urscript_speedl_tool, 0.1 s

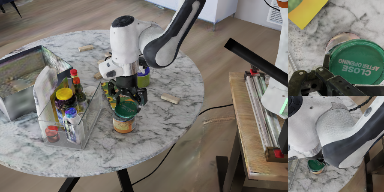R -64 735 867, 1 100 1, 90 0 -44, 82. Camera 814, -1 62 79, 100 1 0

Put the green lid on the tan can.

speedl(in_tool([-0.001, 0.000, 0.014, 0.00, 0.00, 0.00]), a=5)
rq_move(133)
